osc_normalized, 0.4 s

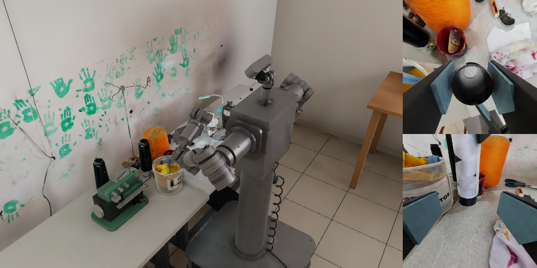R 376 -31 114, 86 37 -34, 40 -92 0, 71. L 443 -1 181, 36 -13 -93, -33 -94 1, 38. Camera -546 1206 1314, 49 -67 -56, -81 -59 0

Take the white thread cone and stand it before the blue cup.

[0.000, 0.000, 0.000, 0.000, 0.000, 0.000, -0.74, 0.004, 0.057, -0.315, 0.002, -0.001, 0.001, 0.38]
